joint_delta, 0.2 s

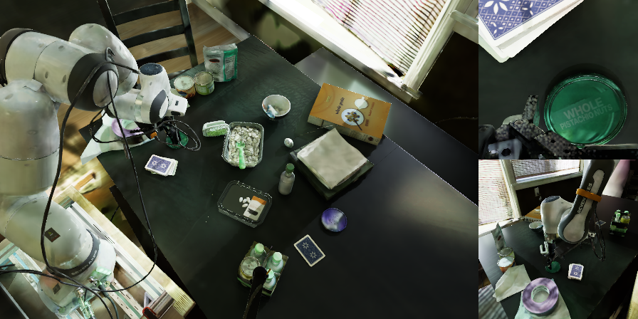R joints 8 30 10 -131 -12 159 39, 478 183 50, -2 1 -100, 16 99 1, 88. Camera 82 -510 1086, 40 34 -85, 64 -76 0

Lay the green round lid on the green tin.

R518522481517485512516500
